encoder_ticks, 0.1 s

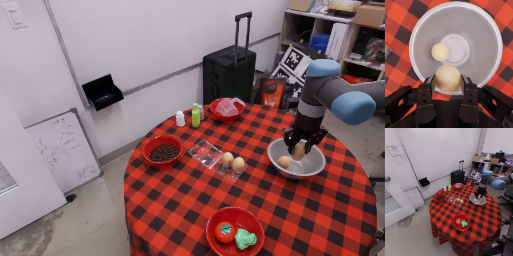R joints -210 -67 120 -142 -90 9, 503 -138 139, 0 0 -100, -63 -78 0, 40. Camera 266 503 712, 61 -49 -62, -65 -76 -4
-345,1287,3408,428,1024,2146,40

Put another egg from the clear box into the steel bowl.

-367,1279,3423,417,1024,2123,0
